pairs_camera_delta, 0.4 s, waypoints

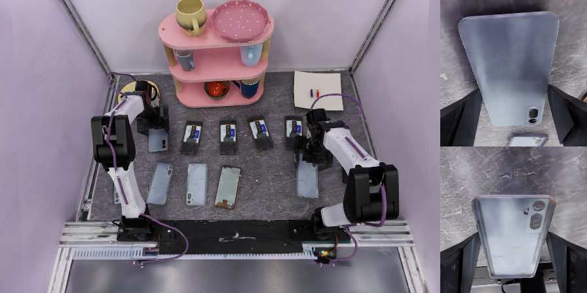R 323 70 985, 7 34 94, 99 9 -11, 80. L -265 -64 1134, 8 26 96, 99 -12 -5, 80. Camera 989, -4 -46 -89

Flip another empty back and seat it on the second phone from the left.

R: position x=-2 y=-6 z=-17 rotation rx=+0.7 ry=-0.3 rz=-0.3 grip=-12 | L: position x=+0 y=+1 z=+4 rotation rx=-1.0 ry=-1.4 rz=+0.7 grip=-13
